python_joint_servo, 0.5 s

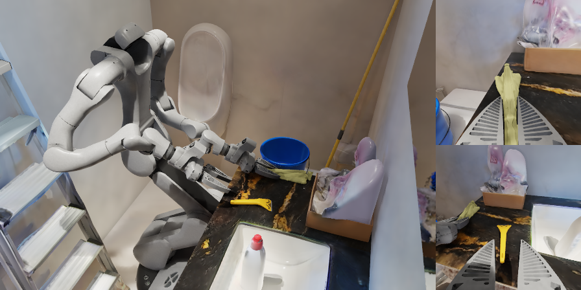R joints -120 -32 4 -155 45 -54 -24, 447 -162 110, 82 20 -54, 24 -97 0, 48. L joints 94 -3 28 -103 -9 26 43, 593 85 17, 89 18 -42, 20 -98 0, 27. Camera 803 -1230 1063, -28 78 -56, 94 34 0
right.servo_j([-2.093, -0.554, 0.075, -2.700, 0.782, -0.939, -0.426])
right.gripper.move(0.048)
left.servo_j([1.636, -0.057, 0.493, -1.806, -0.164, 0.451, 0.751])
left.gripper.move(0.027)

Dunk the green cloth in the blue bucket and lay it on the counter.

right.gripper.move(0.050)
left.servo_j([1.640, -0.063, 0.490, -1.980, -0.172, 0.622, 0.778])
left.gripper.move(0.022)
